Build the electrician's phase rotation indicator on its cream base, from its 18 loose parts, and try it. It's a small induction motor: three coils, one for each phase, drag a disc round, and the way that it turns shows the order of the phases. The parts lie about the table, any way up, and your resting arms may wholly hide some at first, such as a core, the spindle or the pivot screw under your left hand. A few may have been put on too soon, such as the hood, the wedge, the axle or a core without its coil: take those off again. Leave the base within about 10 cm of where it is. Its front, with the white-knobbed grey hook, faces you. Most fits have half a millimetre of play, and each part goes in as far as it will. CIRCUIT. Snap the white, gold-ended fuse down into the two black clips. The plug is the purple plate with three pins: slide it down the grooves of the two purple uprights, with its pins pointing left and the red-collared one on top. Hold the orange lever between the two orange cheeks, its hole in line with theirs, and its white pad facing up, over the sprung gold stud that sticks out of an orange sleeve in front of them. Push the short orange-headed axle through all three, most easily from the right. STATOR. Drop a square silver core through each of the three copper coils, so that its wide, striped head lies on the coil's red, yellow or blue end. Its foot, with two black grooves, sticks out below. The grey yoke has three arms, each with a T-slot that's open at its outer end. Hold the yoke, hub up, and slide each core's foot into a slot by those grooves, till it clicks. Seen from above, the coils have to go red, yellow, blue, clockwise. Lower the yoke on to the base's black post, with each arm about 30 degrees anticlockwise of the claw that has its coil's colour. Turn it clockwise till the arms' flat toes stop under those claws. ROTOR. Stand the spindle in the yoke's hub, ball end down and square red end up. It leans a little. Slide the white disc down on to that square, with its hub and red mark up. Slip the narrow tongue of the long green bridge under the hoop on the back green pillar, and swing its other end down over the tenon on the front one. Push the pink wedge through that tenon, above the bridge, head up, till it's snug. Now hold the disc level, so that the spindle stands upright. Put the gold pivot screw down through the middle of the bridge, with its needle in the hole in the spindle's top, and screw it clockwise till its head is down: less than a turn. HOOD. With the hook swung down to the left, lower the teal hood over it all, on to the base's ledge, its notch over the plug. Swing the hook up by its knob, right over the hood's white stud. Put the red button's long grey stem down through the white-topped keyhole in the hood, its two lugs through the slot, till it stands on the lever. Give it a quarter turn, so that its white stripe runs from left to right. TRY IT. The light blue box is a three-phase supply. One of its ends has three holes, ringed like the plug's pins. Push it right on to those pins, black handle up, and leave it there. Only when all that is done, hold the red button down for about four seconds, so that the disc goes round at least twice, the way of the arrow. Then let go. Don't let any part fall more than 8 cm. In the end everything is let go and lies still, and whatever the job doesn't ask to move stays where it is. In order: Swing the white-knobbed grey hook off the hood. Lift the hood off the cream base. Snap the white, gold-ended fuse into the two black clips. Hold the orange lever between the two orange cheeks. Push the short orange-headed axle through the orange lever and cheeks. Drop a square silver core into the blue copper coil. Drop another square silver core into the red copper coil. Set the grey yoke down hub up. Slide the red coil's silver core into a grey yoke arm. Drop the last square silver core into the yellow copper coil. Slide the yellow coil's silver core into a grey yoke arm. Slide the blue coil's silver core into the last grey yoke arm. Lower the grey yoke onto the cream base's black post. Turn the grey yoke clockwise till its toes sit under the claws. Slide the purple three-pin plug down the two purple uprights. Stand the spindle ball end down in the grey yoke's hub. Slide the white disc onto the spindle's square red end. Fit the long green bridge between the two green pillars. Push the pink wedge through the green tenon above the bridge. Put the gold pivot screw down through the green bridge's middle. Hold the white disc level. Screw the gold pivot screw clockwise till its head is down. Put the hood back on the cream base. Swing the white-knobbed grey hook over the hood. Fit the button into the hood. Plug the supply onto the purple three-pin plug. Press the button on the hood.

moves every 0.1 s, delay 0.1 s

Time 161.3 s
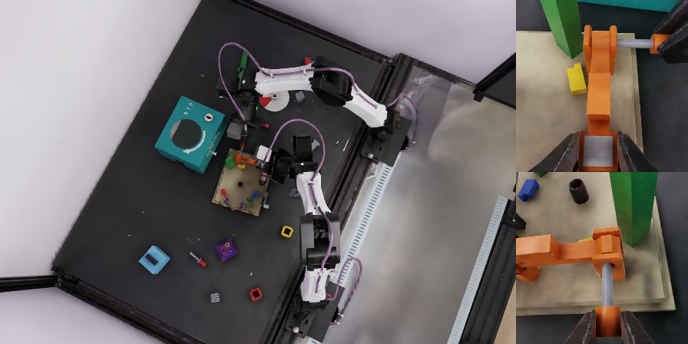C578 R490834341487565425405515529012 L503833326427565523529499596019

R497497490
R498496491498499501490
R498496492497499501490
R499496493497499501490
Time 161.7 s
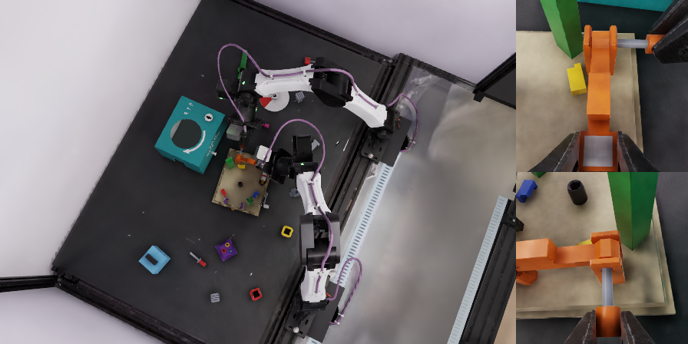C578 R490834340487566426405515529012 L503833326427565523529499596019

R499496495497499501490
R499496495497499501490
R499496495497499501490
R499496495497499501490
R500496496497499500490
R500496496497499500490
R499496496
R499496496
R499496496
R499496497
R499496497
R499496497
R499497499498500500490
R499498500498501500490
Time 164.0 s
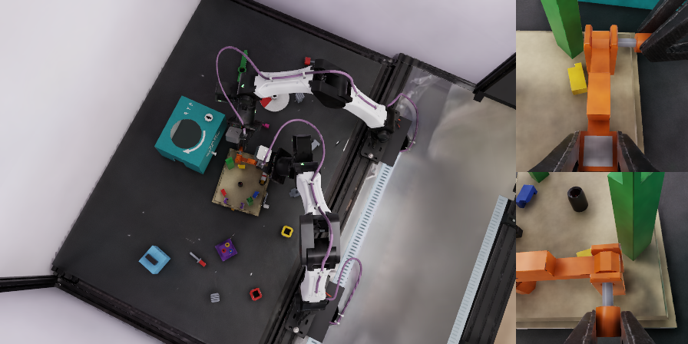C578 R489834338488566426405514528012 L503833325427565523529499596019

R498496490497500501490
R498496490497500501490
R498496490497500501490
R498496490497500501490
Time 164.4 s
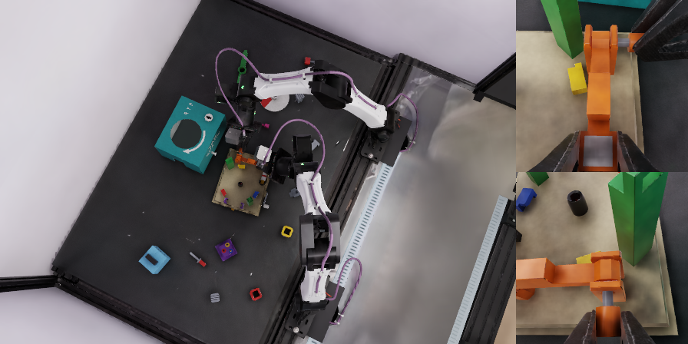C578 R489834337488566426405514528012 L503833325427565523529499596019

R498496490497500501490
R498496491497500501490
R499496492497500501490
R499496493497500501490
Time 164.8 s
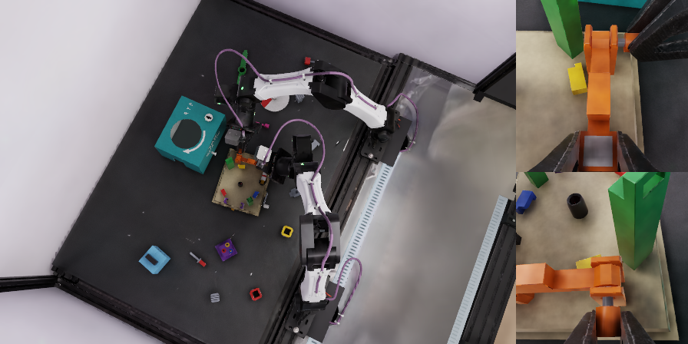C578 R489834336488566425405514528012 L503833325427565523529499596019

R499496493497500501490
R499496493497500501490
R499496493497500501490
R500496493497500501490
R500496494497500501490
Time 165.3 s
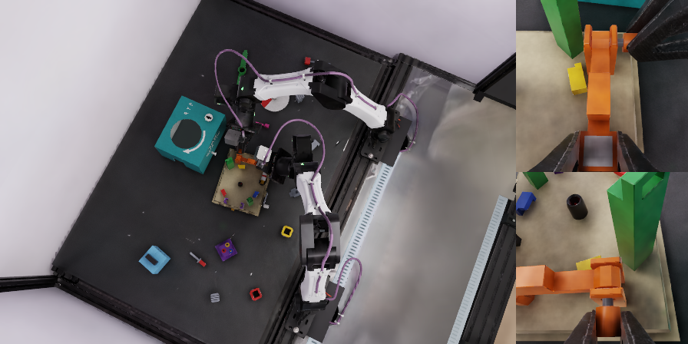C578 R489834336488566425405515528012 L503833325427565523529499596019

R501496496
R501496499
R501496499
R501496499
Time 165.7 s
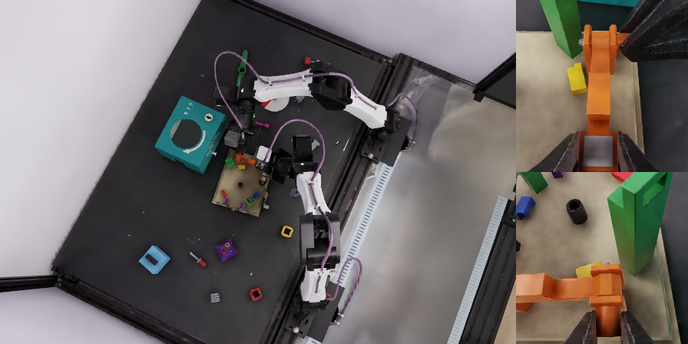C578 R488834335488564425405515528012 L503833325427565522529500596019

R501496499
R501496499
R501497499
R501496499
R501496499
R501496500
R501497499
R501497500
R502497500
R501496500
R501496500
R501496499
R501496500
R501498503500500500514 L500499501500500500514
R501500506500500500512 L500500500500500500510
R502495511500500500511 L506494498500500500509
R501495521505501500500 L511488495
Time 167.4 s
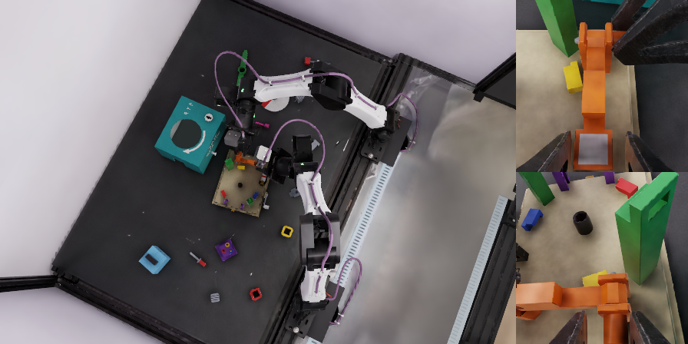C578 R488832333487558420405516527023 L504834326428565523529499596029

R508497531509502500500 L514478493
R514499541512503499500 L515468491
R525506548516506499500 L509456492
R536516555517509497500 L503450491498498502500
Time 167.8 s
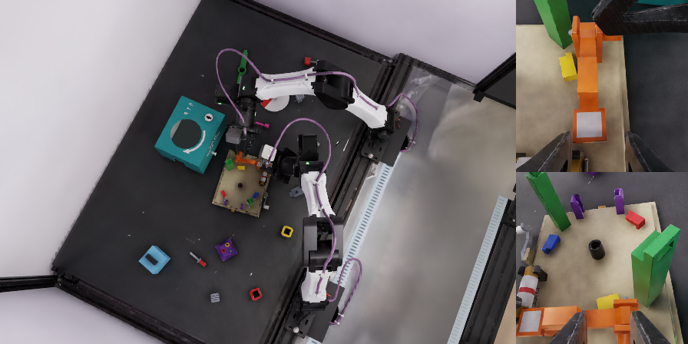C578 R490824333486553416404514525023 L508828326429566525531497595029

R538526553518509495500 L500456490496498502500
R535529553520509497500 L496465482491499502500
R534531552521509498500 L494473475487500501500
R539533554522511497500 L492476471484501501500
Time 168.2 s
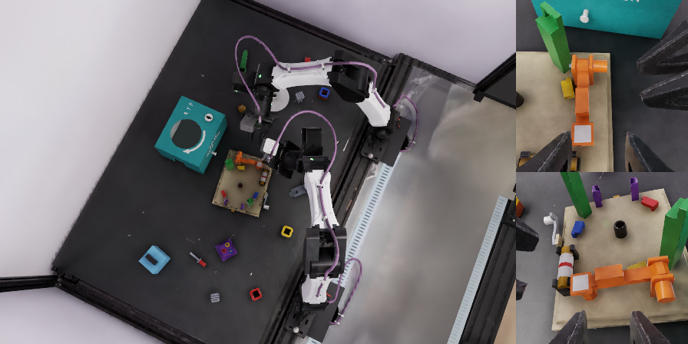C578 R503822340482553417407517532023 L509816326429566524530497595029

R528531550522509497500 L494481476486501501500
R527531551524509497500 L490483470485502500500
R530534551524510496500 L487486463482503500500
R541538554525512494500 L484486456479504499500
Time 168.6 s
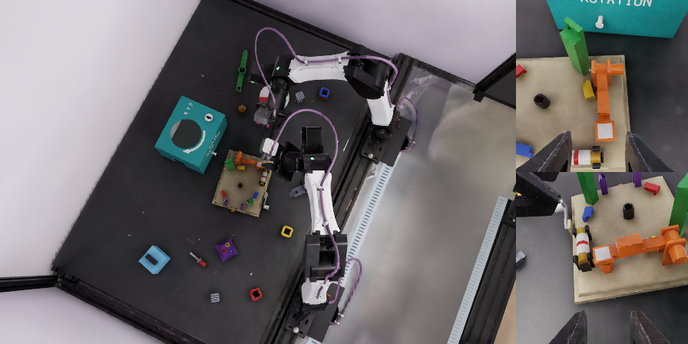C578 R511821345474554420409514539023 L507811321430569520532505595029

R533536550524510494500 L487489463482503499500
R532534550524510494500 L488494460481504498500
R535535548524510493500 L488499458479505497500
R544538547524512491500 L487501455477506496500
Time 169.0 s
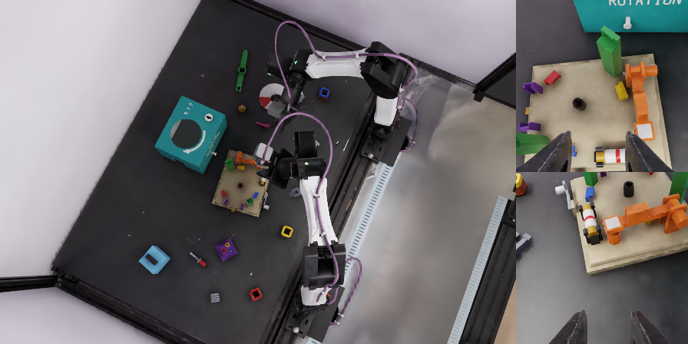C578 R520821351466557425413511548023 L504807314433572514535515592029

R549536547524513490500 L486502450476507495500
R550534543524513491500 L487505449475508494500
R552535539523512490500 L489508449475508494500
R553536529523513488500 L488508447474510492500
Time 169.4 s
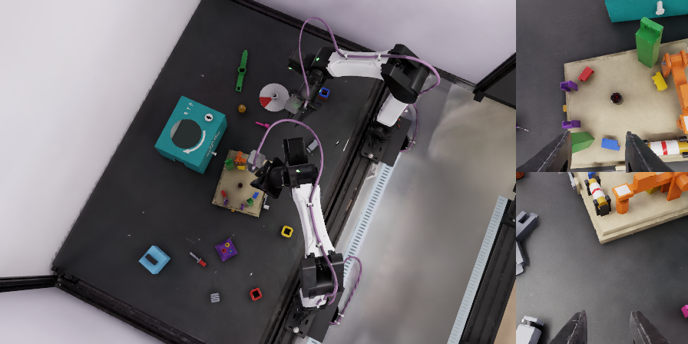C578 R531821356458559431418508557023 L500806305436577508540524588029

R552535519522512488500 L487509443473511490500
R541534517520510487500 L491508452477510491500
R536534510519511486500 L492507453478511490500
R532534505518513484500 L494508454478512488500
